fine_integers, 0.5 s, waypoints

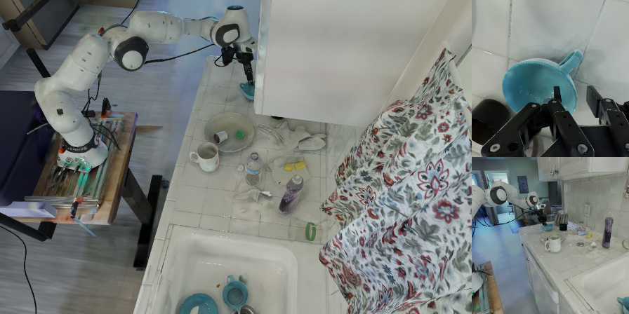R 711 355 253, 22 -23 -95, -13 96 -26, 37. Camera 683 -743 1308, -2 53 -84, 100 4 0
71102,35471,25313,-2281,29028,-3657,3717

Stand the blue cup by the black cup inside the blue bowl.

72108,35887,24674,-2345,28914,-3395,0
